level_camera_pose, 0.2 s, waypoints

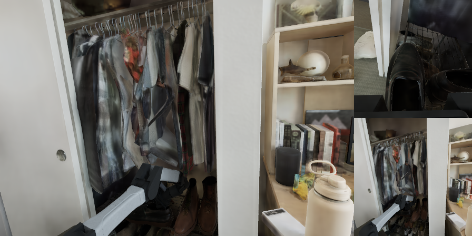R -143 645 861, -77 53 35, 26 -24 93, 27. Camera 492, -1 18 98, 100 6 0
R464661465423553535526476593027

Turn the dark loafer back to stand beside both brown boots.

R465653469422549540526467591027
